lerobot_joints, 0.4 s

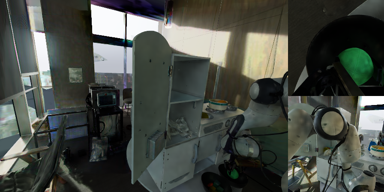R joints -42 38 -4 -127 -1 167 -12, 361 -381 73, -2 -4 -100, 53 85 -4, 52. Camera 47 490 759, 87 -43 -23, -44 -90 3
{"j1.pos": -42.0, "j2.pos": 38.2, "j3.pos": -3.8, "j4.pos": -127.1, "j5.pos": -1.5, "j6.pos": 166.7, "j7.pos": -12.0, "grip.pos": 59}

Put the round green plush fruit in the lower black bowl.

{"j1.pos": -44.0, "j2.pos": 42.9, "j3.pos": -2.1, "j4.pos": -125.0, "j5.pos": -1.3, "j6.pos": 169.3, "j7.pos": -13.4, "grip.pos": 14}
